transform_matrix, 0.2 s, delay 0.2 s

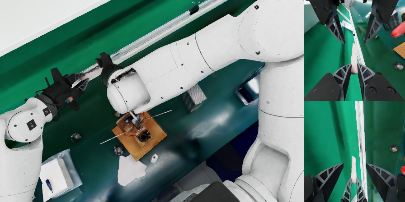R 511 -39 343, 73 4 -69, -69 11 -72, 60. L 539 22 328, 39 -78 -48, -68 11 -73, 19. Camera 148 12 975, 28 -19 -94, -57 -82 0
right matrix: -0.043 -0.686 0.726 0.511 -0.994 0.106 0.041 -0.039 -0.105 -0.720 -0.686 0.343; gripper: 0.060
left matrix: -0.621 -0.679 0.392 0.539 -0.611 0.107 -0.784 0.022 0.490 -0.727 -0.481 0.328; gripper: 0.019

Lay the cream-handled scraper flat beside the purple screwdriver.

right matrix: -0.038 -0.683 0.729 0.499 -0.993 0.107 0.049 -0.038 -0.111 -0.723 -0.682 0.356
left matrix: -0.622 -0.678 0.391 0.539 -0.611 0.108 -0.785 0.022 0.490 -0.727 -0.481 0.328; gripper: 0.000
